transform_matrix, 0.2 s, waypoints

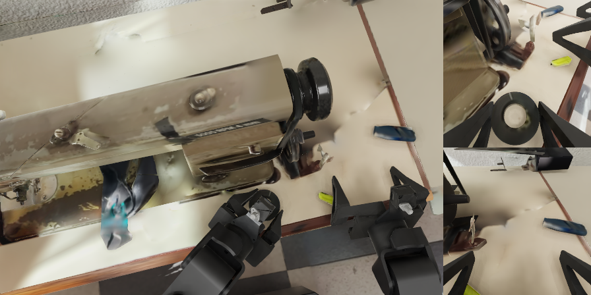R 436 -248 39, 92 -4 -39, -3 -100 2, 99. L 426 -75 16, 51 -67 -53, -79 -61 1, 53. Camera 371 13 677, 25 -5 -97, -19 -98 0
right matrix: 0.389 -0.032 0.921 0.436 0.009 -0.999 -0.038 -0.248 0.921 0.023 -0.388 0.039; gripper: 0.099
left matrix: 0.338 -0.789 0.514 0.426 -0.413 -0.615 -0.672 -0.075 0.845 0.015 -0.534 0.016; gripper: 0.053

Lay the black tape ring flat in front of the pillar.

left matrix: 0.335 -0.788 0.517 0.426 -0.421 -0.616 -0.666 -0.073 0.843 0.005 -0.538 0.027; gripper: 0.069
